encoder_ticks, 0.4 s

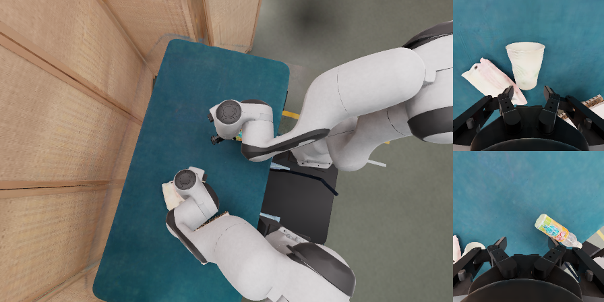R joints 30 -14 -17 -156 -7 142 17, 383 -157 173, 0 0 -100, -69 -72 0, 85. L joints -31 14 13 -139 19 146 8, 452 141 77, -1 25 -97, -100 -4 0, 62. Camera 338 14 1021, 4 -13 -99, -95 -31 0
2385,1887,1856,276,1973,3664,2245,85,1696,2204,2198,462,2265,3709,2144,62

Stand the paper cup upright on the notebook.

2385,1887,1856,276,1973,3664,2245,85,1680,2281,2185,502,2256,3738,2109,62
